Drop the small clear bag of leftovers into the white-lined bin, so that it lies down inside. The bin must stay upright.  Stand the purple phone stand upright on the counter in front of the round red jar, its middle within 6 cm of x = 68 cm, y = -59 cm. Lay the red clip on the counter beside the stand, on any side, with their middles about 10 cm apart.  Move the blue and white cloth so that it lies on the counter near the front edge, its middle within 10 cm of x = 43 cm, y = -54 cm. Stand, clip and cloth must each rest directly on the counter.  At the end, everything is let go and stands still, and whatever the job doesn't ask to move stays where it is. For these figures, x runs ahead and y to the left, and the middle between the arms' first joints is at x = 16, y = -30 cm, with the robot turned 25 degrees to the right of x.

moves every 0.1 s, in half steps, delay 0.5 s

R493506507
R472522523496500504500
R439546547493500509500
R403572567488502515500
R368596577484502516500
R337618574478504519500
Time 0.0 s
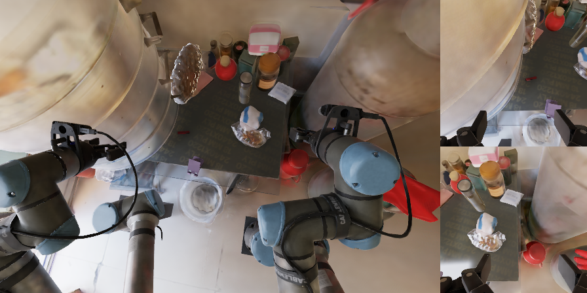C576 R556657298507587549598502483088 L403657293508587549599500484088

R310638561476504517500
R291652541472506515500
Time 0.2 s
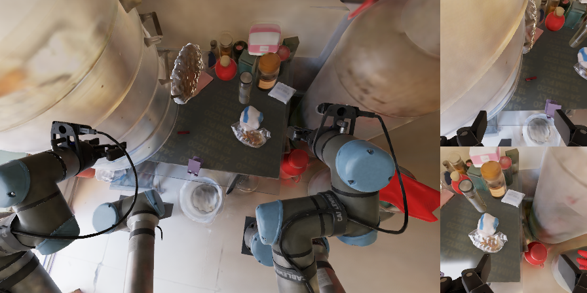C576 R553659300506588548598503483088 L403657293508587549599500484088

R280664514471506511500
R281670484469506508500
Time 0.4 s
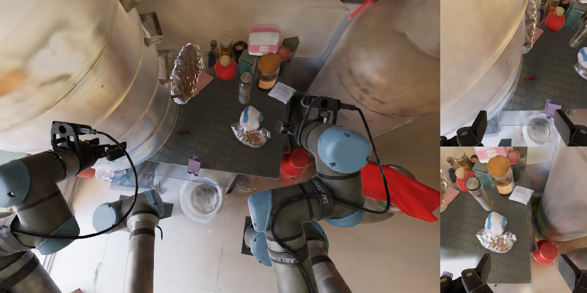C576 R543666306502589545598507482088 L403657293508587549599500484088

R288672455470508503500
R305666429472508497500
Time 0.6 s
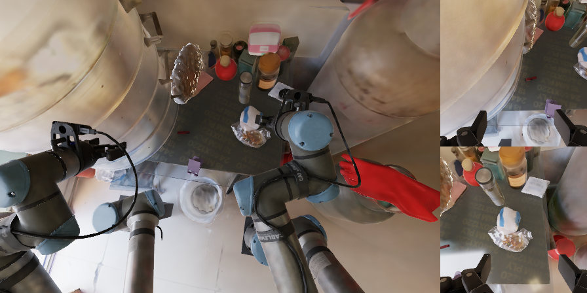C576 R528677313497592538597511480088 L403657293508587549599500484088

R327658411475510495500
R356644401477508492500
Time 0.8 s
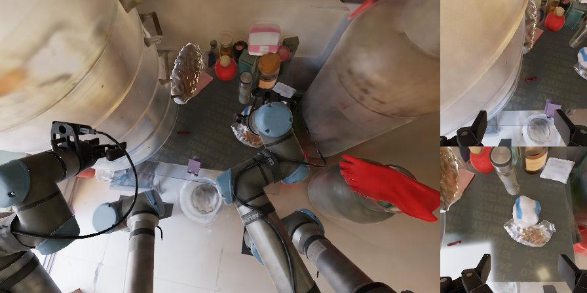C576 R514687316494594533597514478088 L403657293508587549599500484088

R387628402481508492500
R416604411485506490500
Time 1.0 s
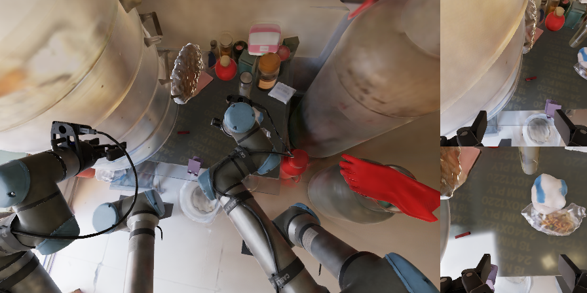C576 R489706315492597521596514474088 L403657293508587549599500484088

R442578428489506491500
R467548453493504495500
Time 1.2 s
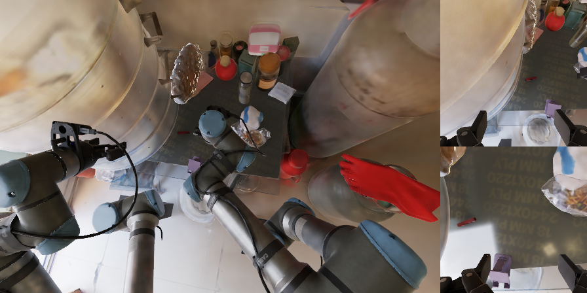C576 R471721308493599513595511470088 L403657293508587549599500484088

R486522479
R497508494
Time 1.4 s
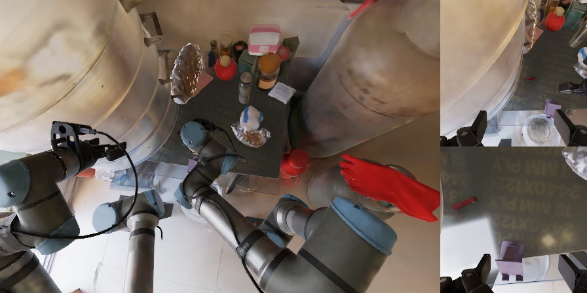C576 R459733300495600506594507467088 L403657293508587549599500484088

hold
hold
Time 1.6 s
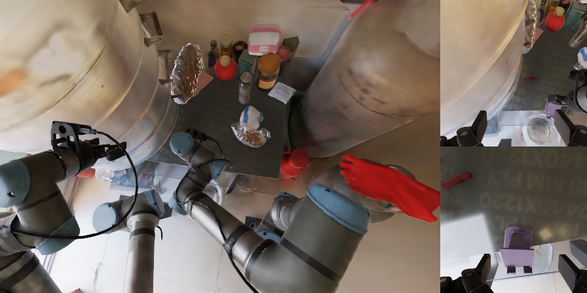C576 R451742292498600502594502465088 L403657293508587549599500484088

hold
R500512500500494500500
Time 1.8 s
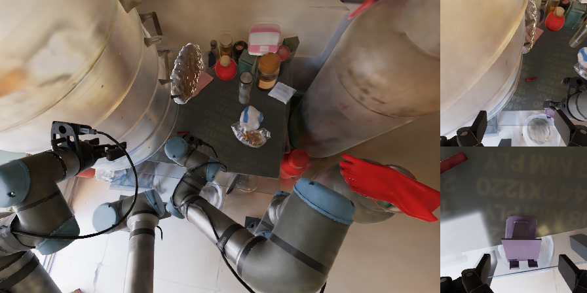C576 R448746288500600500593500464088 L403657293508587549599500484088

R500522502500490500500
R500532502500492498500
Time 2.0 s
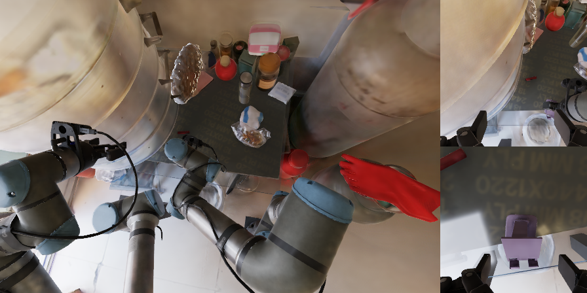C576 R448747288500600500593500464088 L403657293508587549599500484088

R502534502
R502528500
R502528498
R500530500
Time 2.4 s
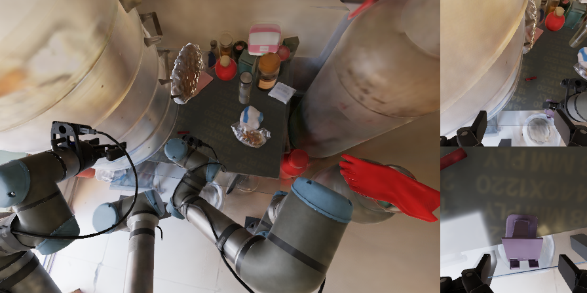C576 R448748288500600500594500465088 L403657293508587549599500484088

R502528500
R502522500
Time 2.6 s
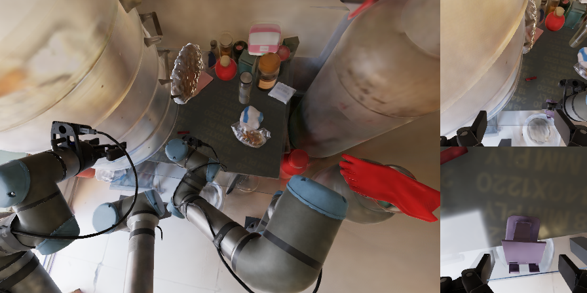C576 R448750288500600500595500468088 L403657293508587549599500484088

R502518500
R502514500500500500460
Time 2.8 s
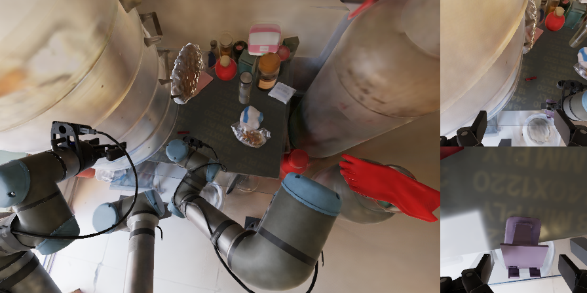C576 R448753288500600500595500468088 L403657293508587549599500484088

R502506500500500500460
R502502500500500500460
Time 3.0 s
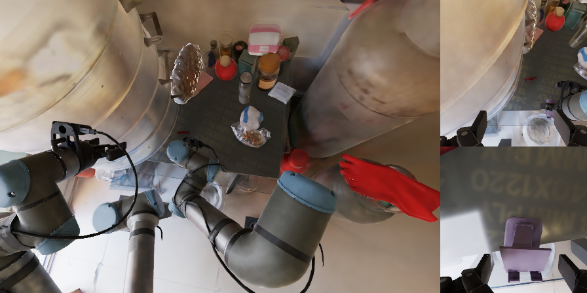C576 R448755288500600500595500468088 L403657293508587549599500484088

R502500500500500500460
R502500500500500500460
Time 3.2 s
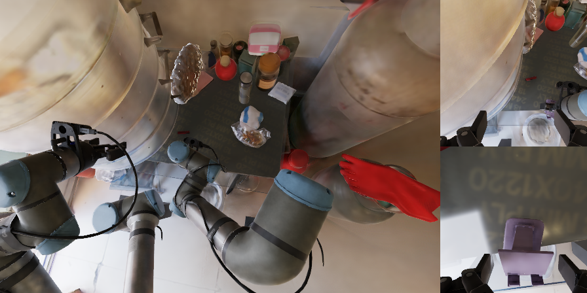C576 R448757288500600500595500467088 L403657293508587549599500484088

R502500500500500500460
R500476500500500500460
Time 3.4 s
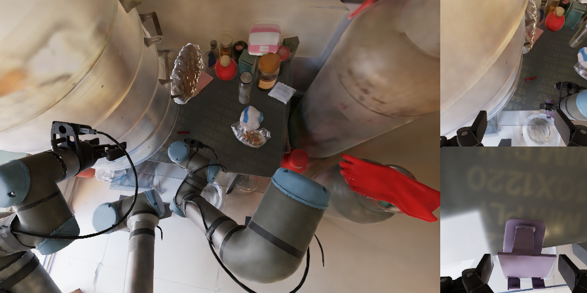C576 R448758288500600500595500467087 L403657293508587549599500484088

R500450500
R514426537500516500490
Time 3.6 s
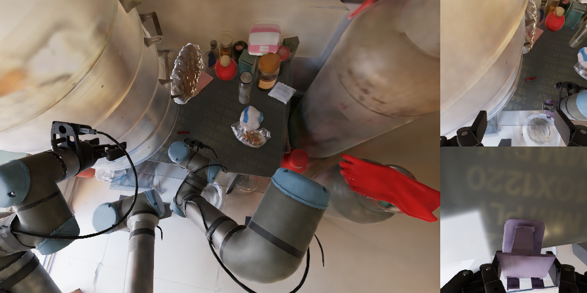C576 R448758288500600500595500467060 L403657293508587549599500484088

R528420573500532502490
R523446566500530502490
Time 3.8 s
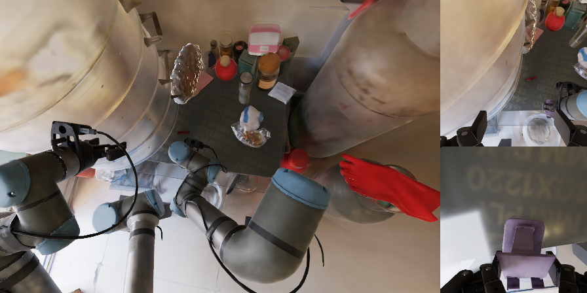C576 R448758288500600500595500467060 L403657293508587549599500484088

R507474527500514502490
R496496500
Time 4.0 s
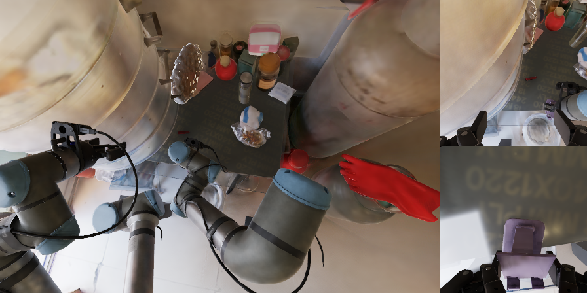C576 R449757288501600500595499467060 L403657293508587549599500484088

R496496500
R496496500
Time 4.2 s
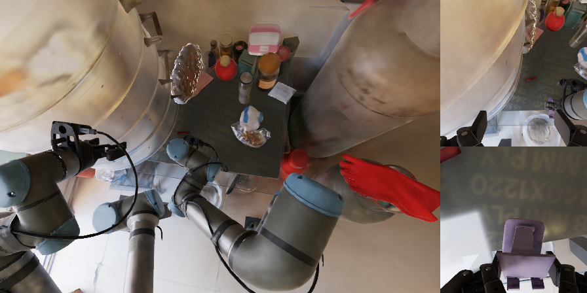C576 R450750291501600500593499463060 L403657293508587549599500484088

R496496500
R498496502
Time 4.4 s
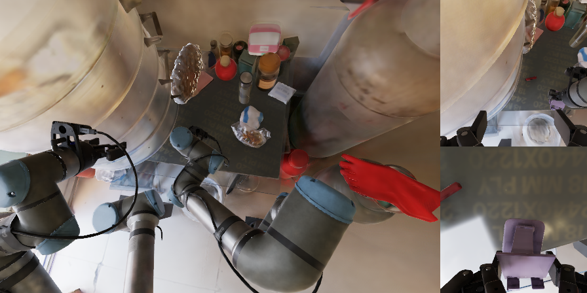C576 R453746297500600500589500454060 L403657293508587549599500484088

R498498502
hold
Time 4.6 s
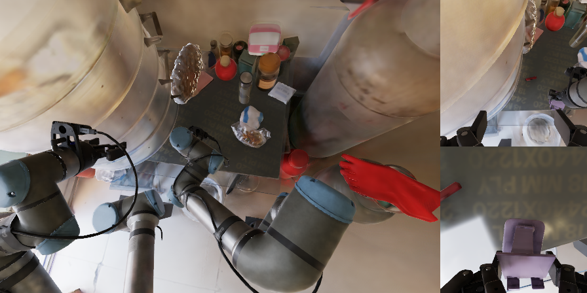C576 R452745297500600500589500454060 L403657293508587549599500484088

hold
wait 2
R501500510500504500490
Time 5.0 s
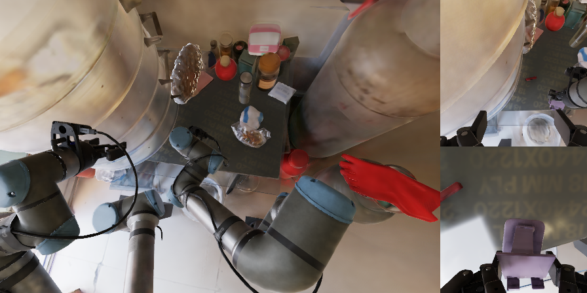C576 R452745297500600500589500454060 L403657293508587549599500484088

R504502536500518500490
R510504575500540498490
R521508612500562498490
R536512643500576498490
R554518661500586500490
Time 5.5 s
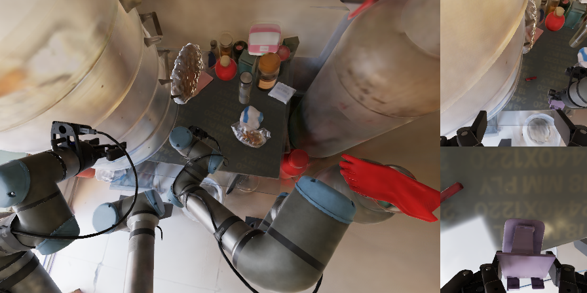C576 R452745297500600500589500454060 L403657293508587549599500484088

R571526669500590500490
R585530668500590500490
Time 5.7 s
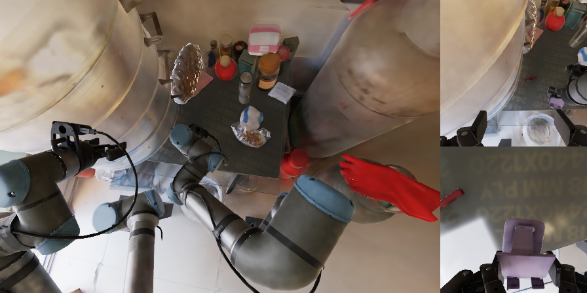C576 R452745301500600500586500448060 L403657293508587549599500484088

R592534655500582500490
R591532633500572500490
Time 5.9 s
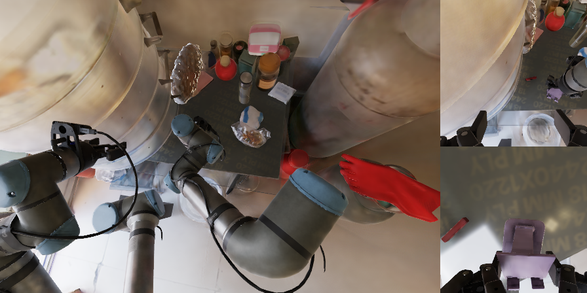C576 R454746311500600500573500432060 L403657293508587549599500484088

R579528600500556500490
R555520562500536500490
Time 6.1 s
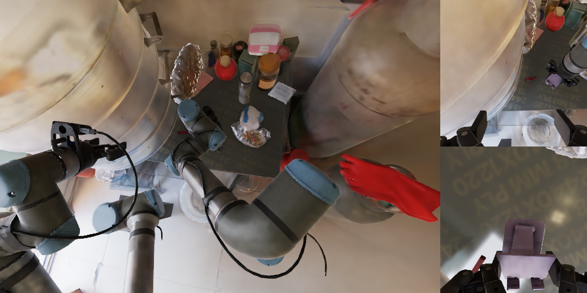C576 R459747326500600500552500415060 L403657293508587549599500484088

R525510527500516498490
R507504505
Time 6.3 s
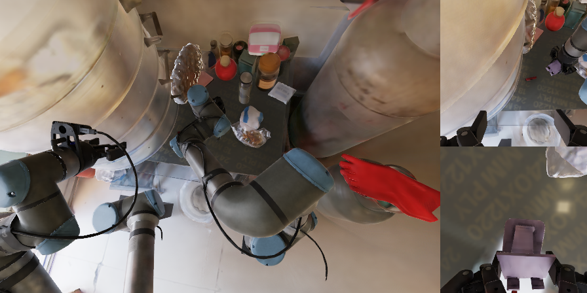C576 R465749338500600500533500405060 L403657293508587549599500484088

hold
hold
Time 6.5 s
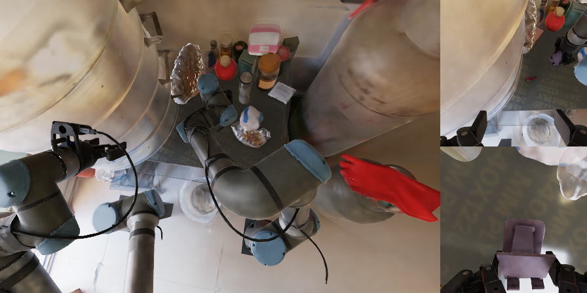C576 R473752351500600500509500400060 L403657293508587549599500484088

hold
R502514498
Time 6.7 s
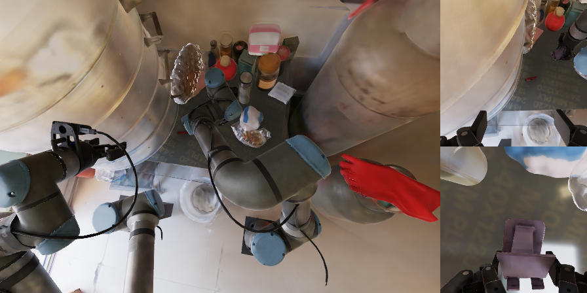C576 R479754358500600500494500400060 L403657293508587549599500484088

R502524498498502500490
R502528498
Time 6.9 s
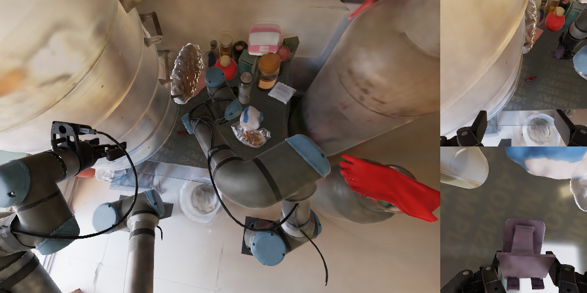C576 R480754359500600500493500400060 L403657293508587549599500484088

R502522498
R502512498500500500529
R504506498500500500529
R504502498500500500529
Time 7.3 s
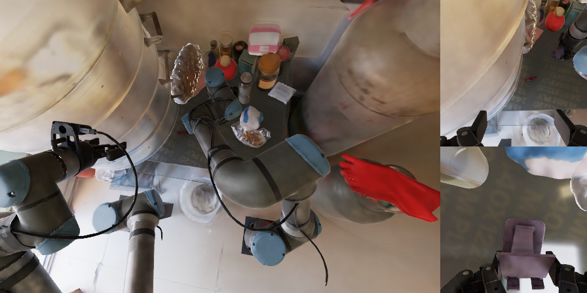C576 R480755359500600500493500400060 L403657293508587549599500484088

R502502498500500500522
R502480498500500500508
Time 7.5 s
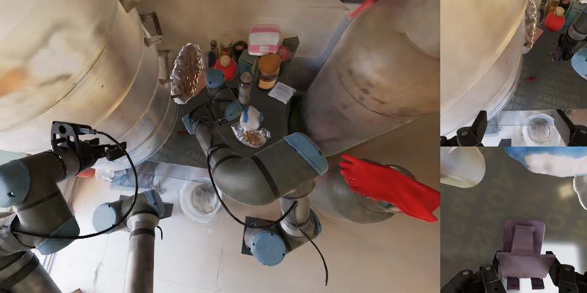C576 R480757359500600500493500400060 L403657293508587549599500484088

R502458498
R502428498
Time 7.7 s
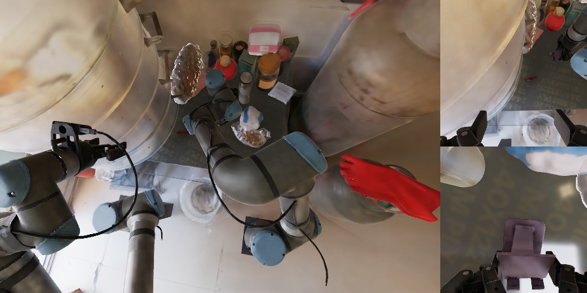C576 R479758359500600500493500400060 L403657293508587549599500484088

R498412502
R464408484502490516460
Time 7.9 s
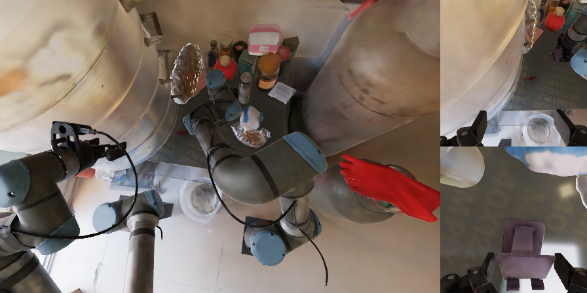C576 R480758359500600500493500400083 L403657293508587549599500484088

R430412466501482530460
R438446467501484526460
